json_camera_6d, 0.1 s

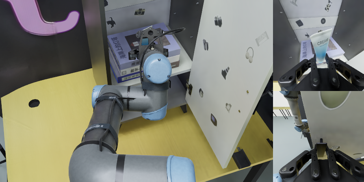R 370 4 966, -77 58 26, -34 -73 59, 33. L 34 -149 1165, -8 -30 95, 99 -8 6, 36. Camera 1307, 0 -63 -77
{"right": {"position": [0.370, 0.004, 0.966], "rotation": [-0.536, -0.365, -0.761, -0.345, -0.728, 0.592], "gripper": 0.033}, "left": {"position": [0.034, -0.149, 1.165], "rotation": [-0.061, -0.950, -0.307, 0.995, -0.084, 0.061], "gripper": 0.036}}

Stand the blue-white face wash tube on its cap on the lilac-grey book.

{"right": {"position": [0.370, 0.004, 0.966], "rotation": [-0.536, -0.365, -0.762, -0.345, -0.729, 0.591], "gripper": 0.000}, "left": {"position": [0.031, -0.159, 1.178], "rotation": [-0.062, -0.950, -0.306, 0.994, -0.085, 0.062], "gripper": 0.000}}
